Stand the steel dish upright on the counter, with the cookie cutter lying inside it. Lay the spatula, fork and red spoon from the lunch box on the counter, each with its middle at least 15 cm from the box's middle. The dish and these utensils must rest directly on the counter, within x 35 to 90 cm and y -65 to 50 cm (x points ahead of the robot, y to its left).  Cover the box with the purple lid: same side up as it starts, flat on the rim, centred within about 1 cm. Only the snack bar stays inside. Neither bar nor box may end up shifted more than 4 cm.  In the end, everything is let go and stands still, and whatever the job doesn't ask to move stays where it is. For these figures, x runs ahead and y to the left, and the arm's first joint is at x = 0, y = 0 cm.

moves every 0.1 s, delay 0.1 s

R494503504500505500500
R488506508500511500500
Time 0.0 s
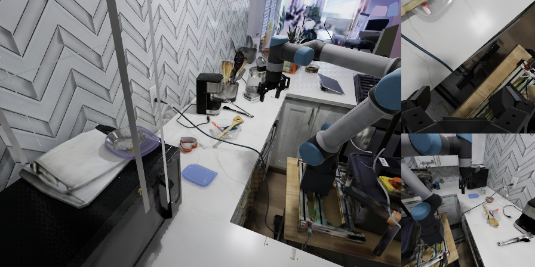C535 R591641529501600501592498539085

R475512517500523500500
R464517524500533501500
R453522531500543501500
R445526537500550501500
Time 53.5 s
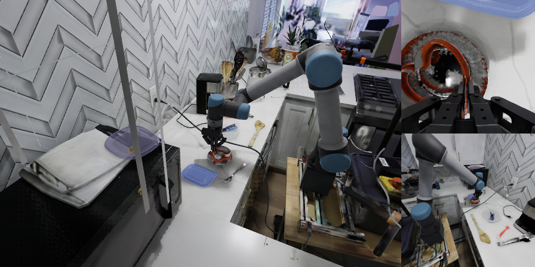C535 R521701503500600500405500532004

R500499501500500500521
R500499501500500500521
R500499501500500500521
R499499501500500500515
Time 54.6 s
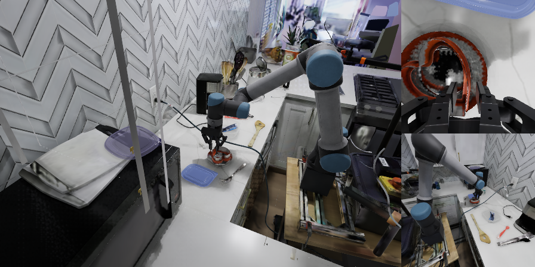C535 R521699503500600500405500532024

R480430468497503503500
R470424453495505504500
R462421439494506505500
R456421431493507505500
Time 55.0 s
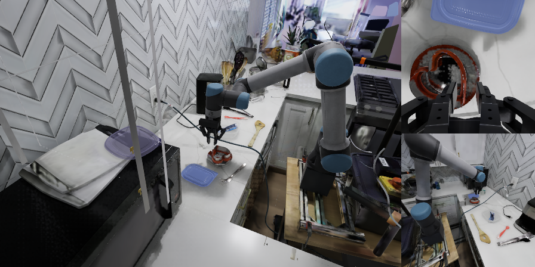C535 R517684498499600498406499534024

R454420426493508506500
R453421423493508506500
R452422422492508506500
R452424420492508506500
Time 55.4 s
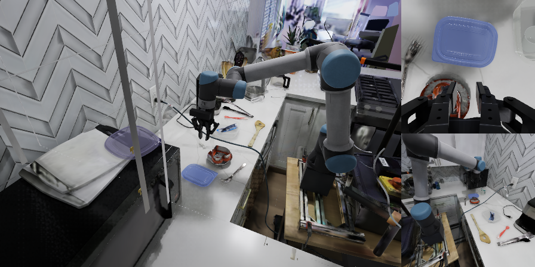C535 R506665481493600493409497540024

R451426419492508506500
R450428418492508505500
R449430417492509505500
R449432416492509505500
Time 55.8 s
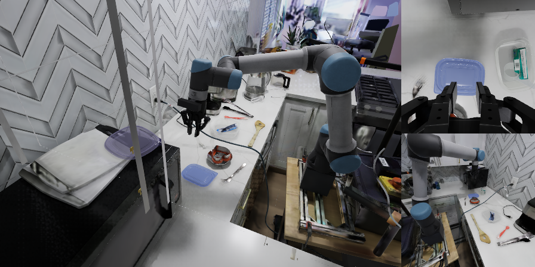C535 R494646463488598487412495547024

R448434415491509506500
R448435415491509506500
R447437414491509506500
R447438413491509506500
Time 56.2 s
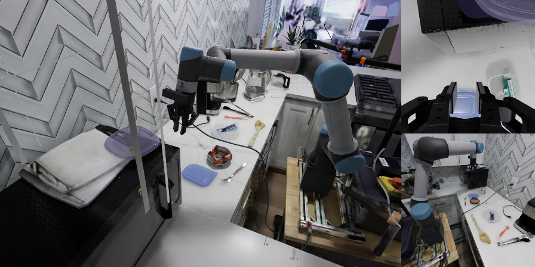C535 R481629443481597482416494554024

R451443418492508505500
R455448424493507505500
R464459438494506504500
R472469450495505503500
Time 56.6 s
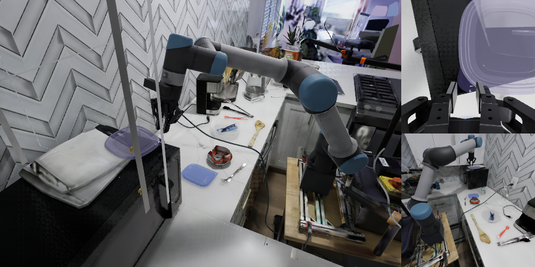C535 R469614424475594477420494560024

R483481466497503502500
R490490478
R496497487
R498501492
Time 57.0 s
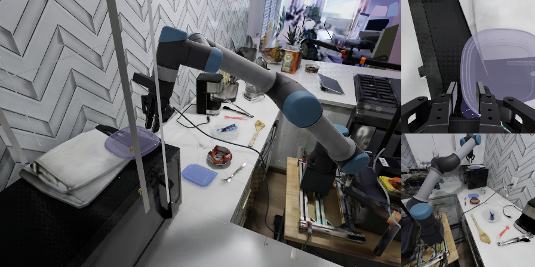C535 R464608415472593475423494563024

R499502495
R500503496
R500503497
R500503498
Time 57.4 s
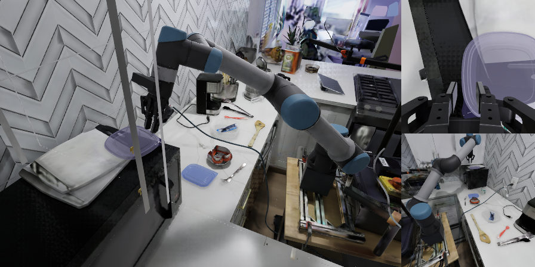C535 R463608414472593475423494563024

R500502499
hold
hold
hold
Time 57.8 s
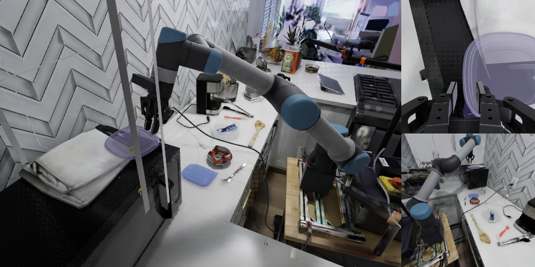C535 R463608413472593475423494563024

hold
hold
R500498501
R500497501
